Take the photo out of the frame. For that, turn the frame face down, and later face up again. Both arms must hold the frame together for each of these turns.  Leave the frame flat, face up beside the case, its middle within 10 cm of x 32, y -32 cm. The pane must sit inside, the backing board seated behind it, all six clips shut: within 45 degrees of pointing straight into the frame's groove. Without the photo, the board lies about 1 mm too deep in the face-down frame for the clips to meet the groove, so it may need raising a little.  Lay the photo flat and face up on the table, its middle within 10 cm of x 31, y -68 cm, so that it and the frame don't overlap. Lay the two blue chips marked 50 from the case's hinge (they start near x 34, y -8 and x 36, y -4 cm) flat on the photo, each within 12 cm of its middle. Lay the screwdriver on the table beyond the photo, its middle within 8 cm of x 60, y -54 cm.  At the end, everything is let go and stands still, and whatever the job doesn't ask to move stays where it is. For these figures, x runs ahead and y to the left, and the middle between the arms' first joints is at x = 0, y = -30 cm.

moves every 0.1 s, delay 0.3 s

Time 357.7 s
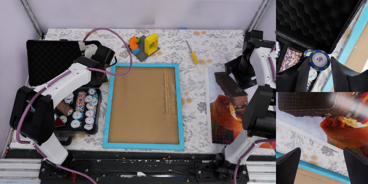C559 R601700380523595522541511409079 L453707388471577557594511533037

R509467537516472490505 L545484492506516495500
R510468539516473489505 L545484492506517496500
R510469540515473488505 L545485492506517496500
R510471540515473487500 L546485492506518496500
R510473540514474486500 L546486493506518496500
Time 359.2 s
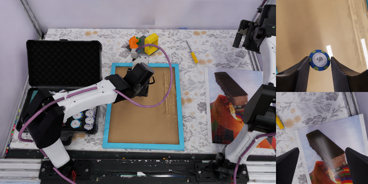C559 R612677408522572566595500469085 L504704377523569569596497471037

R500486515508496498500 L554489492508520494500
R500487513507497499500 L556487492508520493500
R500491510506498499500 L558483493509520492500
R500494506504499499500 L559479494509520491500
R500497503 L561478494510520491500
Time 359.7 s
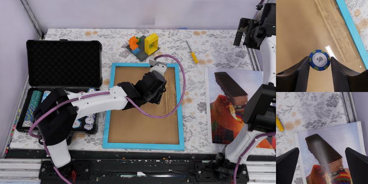C559 R612675410521568570596499473085 L520709372540566564587496450037

L561479493510521491500
R499502498 L560479492509520491500
R499502498 L560480490509521490500
R499503498 L560479490509521490500
R499503498 L559478490510520490500
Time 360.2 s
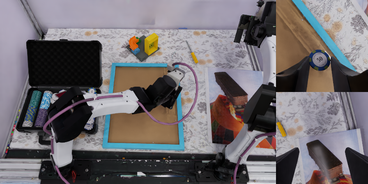C559 R613673412520565573596499474085 L538711369557560557573495432037

R499503498 L560477489510520490500
R499502498 L561477488510521489500
R499503498 L560477487510521489500
R499502498 L559477487509520489500
R499503498 L559478486509520489500
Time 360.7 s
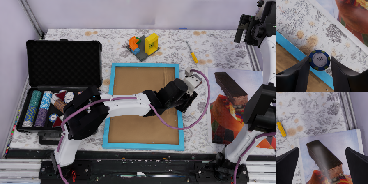C559 R613673412520565573596499474085 L555713366571552546556496417037

R500502498 L558477486509519489500
R500502498 L558477485508515490500
L557478484506512492500
L556478484505509493500
L553482483504506495500
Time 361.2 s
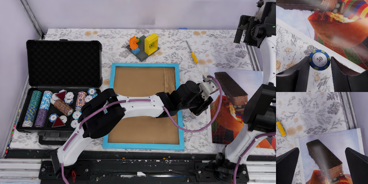C559 R613674412520565573596499474085 L573714363583544534538498408037

L548489483502504498500
L542502485
L537512487
L525521491
L515524495
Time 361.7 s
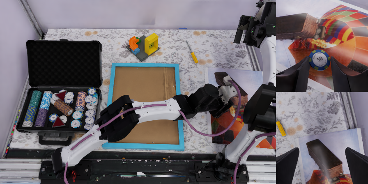C559 R613674412520566573596499474085 L592711358589536529531500405037

L507516497
L506506499
L508496499501499497500
L509491499502499496500
L510489499502499495500
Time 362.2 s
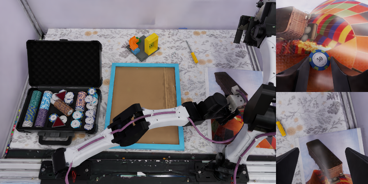C559 R613674412520566573596499474085 L599726356587541527530500405037

L510487499502499495500
L510488498502500495500
L510491498501500496500
L509494498501500496500
L508496497501500497500
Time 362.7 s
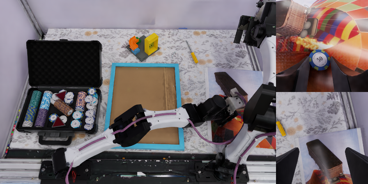C559 R613674412520566573596499474085 L599729356587541528530500405037

L507496496
L506496496
L505496496
L505496496
L504496496
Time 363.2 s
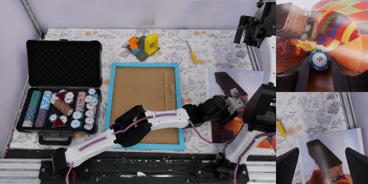C559 R613674412520566573596499474085 L601729356588538528530500405037

L504496496
L502496496
L502496497
L501497498
L500497500
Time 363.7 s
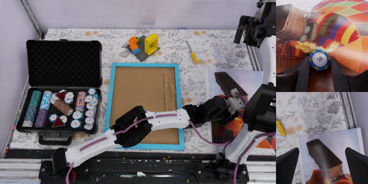C559 R613674412520566573596499474085 L601729356588538528530501405037

L500497502
L500496502
L500497502
L500497502
L500497502
L500497502
L500497502
L500497502
L500497501500500499517
L500497502500500499517
L500497502500500499514
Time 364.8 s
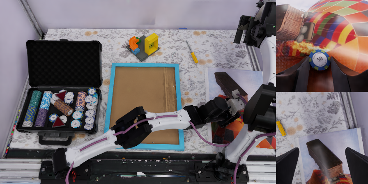C559 R613674412520566573596499474085 L602729355588538528530501405037

L500497501
L500497500
L500497500
L500497501
L500493500
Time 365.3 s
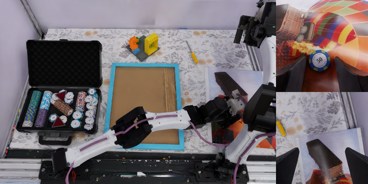C559 R613674412520566573596499474085 L602729355588538528530501405053

L501489499
L500480499
L498470499
L495456499
L492442498
L486434498
L480436498500499499500
L468454501499495501500
L458471506498491503500
L453485509498489504500
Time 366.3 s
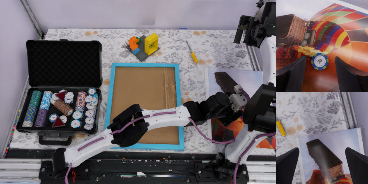C559 R613674412520566573596499474085 L600714354589537528530501405053

L453486515498487501500
L453482518499486499500
L455478519500485498500
L455474519500485497500
L455473518501485496500
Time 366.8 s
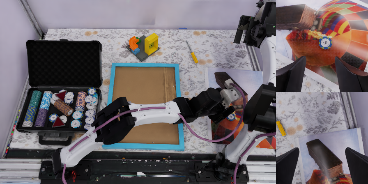C559 R613674412520566573596499474085 L583710354583544535539500408053

L454477517500485497500
L453480517500485498500
L453482518500485498500
L453485516500485499500
L451487516499485499500
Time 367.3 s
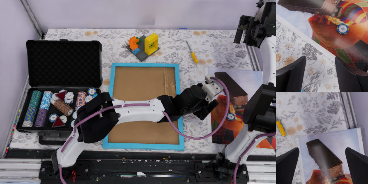C559 R613674412520566573596499474085 L566705359576545547553499415053

L451487516499485499500
L450489515499485500500
L449491515499485500500
L447495513498485501500
L447499511498485502500
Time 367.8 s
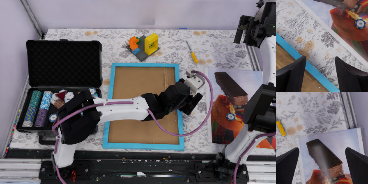C559 R613674412520566573596499474085 L549701364568546557565498424053

L446502511498485503500
L445506510497485503500
L444509509497485504500
L443510508496485504500
L443509508496485504500
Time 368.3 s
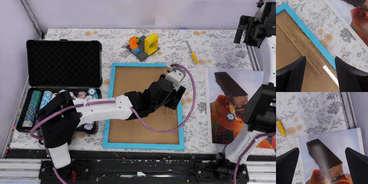C559 R613674412520566573596499474085 L534698367560546566575496434053

L444510507496486504500
L443510507496485504500
L443512506496485505500
L444513505496486505500
L443513505496486505500
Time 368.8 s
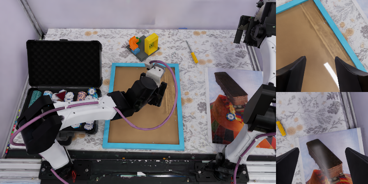C559 R613674412520566573596499474085 L515698371548548574585494448053

L442514505496485505500
L444514504495486505500
L443515504495486505500
L443515503495486505500
L444516502495486506500
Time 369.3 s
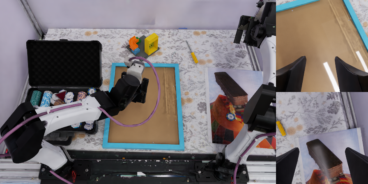C559 R613674412520566573596499474085 L497699375535550579593493463053

L444516501494486506500
L444516501494486505500
L444517500494486505500
L444518499494487505500
L446518499493489505500
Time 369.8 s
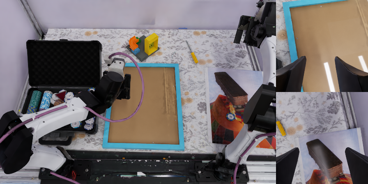C559 R613674412520566573596499474085 L478699378522552583597493479053

L448518498493490505500
L450518498493493504500
L456518496493497505500
L462518495494500505500
L470517494494502505500
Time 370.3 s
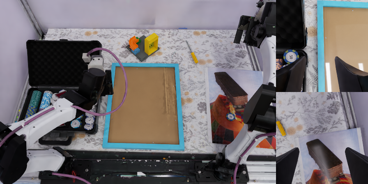C559 R613674412520566573596499474085 L459700382507553584600492497053

L480516493494504504500
L487518495495504504500
L492521496496504504500
L494522497496504504500
L494520500497503503500
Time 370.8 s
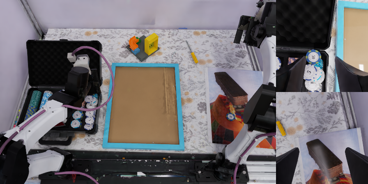C559 R613674412520566573596499474085 L447702383503555583600493500053

L494518502498502503500
L494520502497502503500
L495521501497502503500
L495519501497502503500
L496516499498502503500
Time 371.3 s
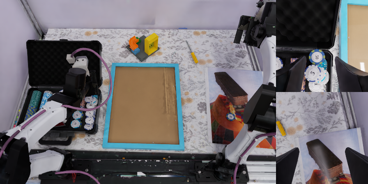C559 R613674412520566573596499474085 L446706383504556583600494499053

L497513498498502503500
L497512498497502503500
L497512497497501503500
L497512497497501503500
L497511497497501502500
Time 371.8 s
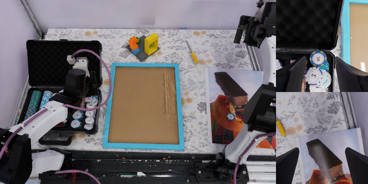C559 R613674412520566573596499474085 L446707384505556583600494498053

L497508498
L498503499
hold
hold
hold
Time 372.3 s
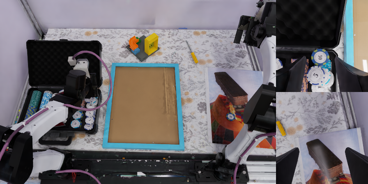C559 R613674412520566573596499474085 L445710384504558581600496498053

L501505502500500500494
L502510505500500501494
L502510505500500501495
L502510504
L501506503
L501505503
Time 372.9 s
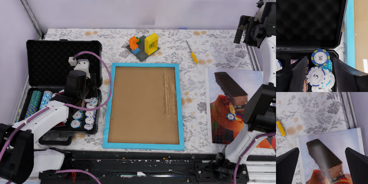C559 R613674412520566573596499474085 L445713384504560580600497497048

L500506502
L501506502
L501506502
L501505502
L500506501
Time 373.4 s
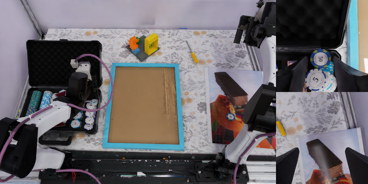C559 R613674412520566573596499474085 L445717384504559580600497497048

L500505500
L500504500
L500503499
L499503498
L499503498
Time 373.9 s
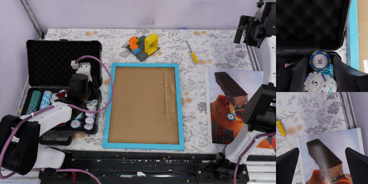C559 R613674412520566573596499474085 L445718385505557582600496497047

L499503498
L499503498
L499503498
L498503498
L498503498
L498503498
L498503498
L499503498
L499502498
L499502498499500500494
L499502498499500500494
L500502499499500500488
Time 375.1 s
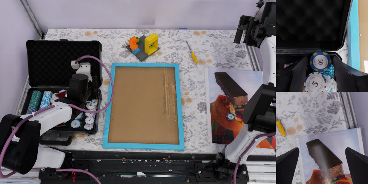C559 R613674412520566573596499474085 L445718385504557582600496497047

L501499501500500500488
L501498501501500500488
L501498501501500500488
L501498501501500500494
L501498501501500500494
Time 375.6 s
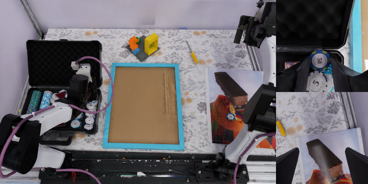C559 R613674412520566573596499474085 L444719384503558581600497498038

L502498501501501499494
L502498501501501499504
L502498501
L502498501
L502498501
L502498501
L502498501
L502498501
L502498501
L502498501
L501498501
L501498501
L501498501
L500486499
L500473496
L503461494
L506452494
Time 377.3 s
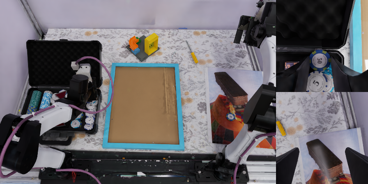C559 R613674412520566573596499474085 L445719384504558581600497498038

L518458496500501501500
L525470494498501501500
L532486493497503501500
L535493495498504501500
L536496499499505501500
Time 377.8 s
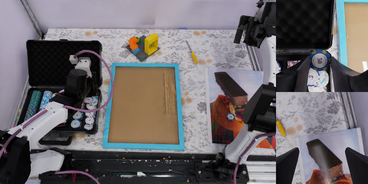C559 R613674412520566573596499474085 L451704383509555583600496492038

L538495502501505500500
L540491505502506499500
L542488507504506498500
L544484510505506497500
L545483511506507496500
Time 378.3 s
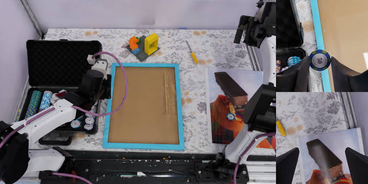C559 R613674412520566573596499474085 L466706379519558579597498478038

L546482511507507496500
L547482511507508496500
L549483510507508496500
L549483510507509496500
L549484508506510496500
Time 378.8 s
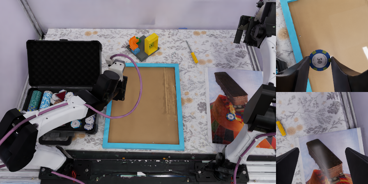C559 R613674412520566573596499474085 L483705379530556577593498464038

L550485507506510496500
L551487506506511496500
L552488505506512496500
L552489504506512496500
L553489504506512495500
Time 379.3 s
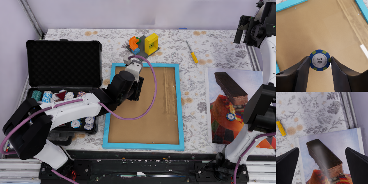C559 R613674412520566573596499474085 L500705379542553574588498452038

L554488504506512495500
L554488504506512495500
L554488503506512495500
L554489502506512495500
L554489502506513495500
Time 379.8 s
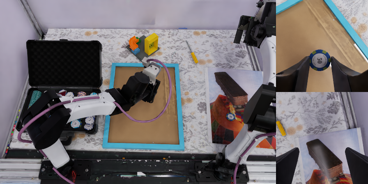C559 R613674412520566573596499474085 L517707377554550568579498439038

L554490502505513495500
L554490501505513495500
L554490500505513495500
L554491499505513495500
L554491499505513495500
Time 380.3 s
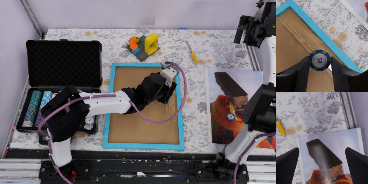C559 R613674412520566573596499474085 L535708377565547560569498427038

L553491499505513495500
L553491499505513495500
L553492498505514495500
L553493497504514495500
L553494496504514495500
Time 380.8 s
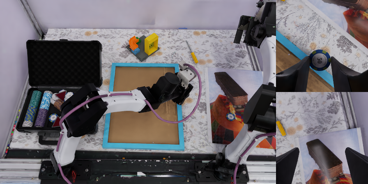C559 R613674412520566573596499474085 L551709376574543552558499418038

L552495495504514496500
L551496495503510497500
L550499494502507499500
L548502493500504501500
L545506493
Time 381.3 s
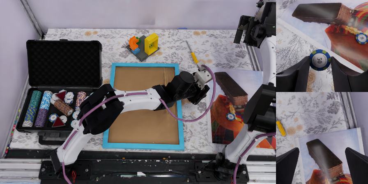C559 R613674412520566573596499474085 L572708375584536540543500410038

L540516495499501503500
L534525497498499503500
L523537500498498504500
L514544502498497504500
L506542503498497504500
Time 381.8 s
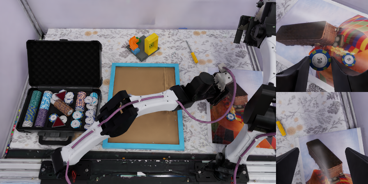C559 R613674412520566573596499474085 L590708372588532536538500407038

L504535504499497502500
L505521505
L507511505501498497500
L508499505501498495500
L506498504501498496500
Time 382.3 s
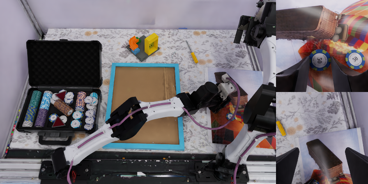C559 R613674412520566573596499474085 L594728371585540535538501407038

L505498504500498497516
L504498503500498498516
L504498503500498498513
L504496503500498498500
L503496503500498498500
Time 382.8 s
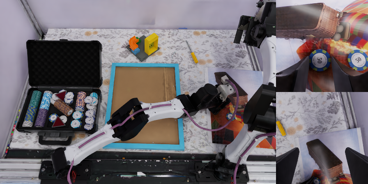C559 R613674412520566573596499474085 L595729372586538535538501407046

L502497502
hold
L501496500
L500493499
L499483498
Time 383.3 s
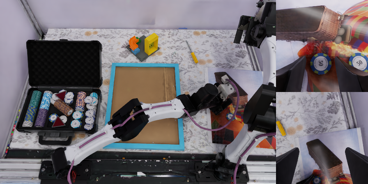C559 R613674412520566573596499474085 L596728373586536537539501408053

L498475498
L495464496
L493450495
L489438494
L487427493
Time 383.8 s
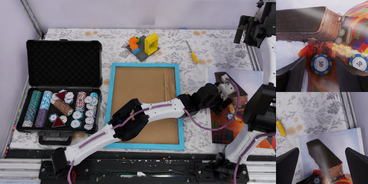C559 R613674412520566573596499474085 L595728373585538537540500408053

L481430490
L476439488
L469455485
L467462484
L466462483
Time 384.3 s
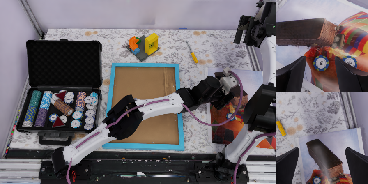C559 R613674412520566573596499474085 L592711371586536537540500408053

L467458483501500497500
L468452484502500495500
L468450484503501495500
L468451484503501495500
L467455484502501495500
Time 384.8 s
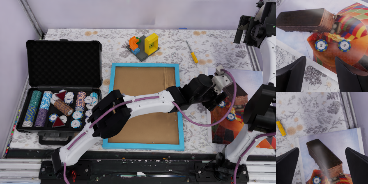C559 R613674412520566573596499474085 L580705366584541537540500408053

L476465488502501496500
L485475492502501497500
L493484495
L493491496
L493492496
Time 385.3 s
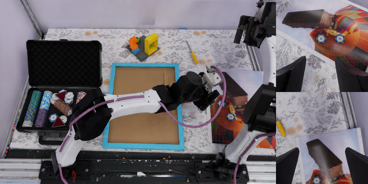C559 R613674412520566573596499474085 L570692362585537537540500408053

L493492495
L494491496
L497487497
L499488498
L500494499
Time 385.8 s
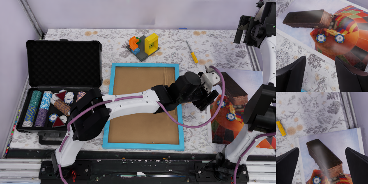C559 R613674412520566573596499474085 L569693361585538537540500408053

hold
L500505500
L500505500
L500505500
L500505500
